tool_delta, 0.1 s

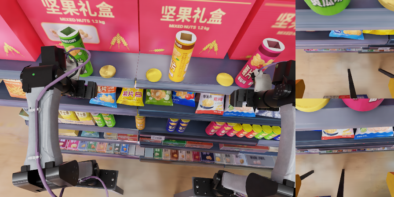R 399 527 338, 5 87 48, 100 0 -9, 93. L -255 532 382, 3 88 48, 100 1 -7, 93. Camera 1173, 2 84 55, 100 -2 0

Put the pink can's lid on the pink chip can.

R503498501498503502500 L503503500501503498500
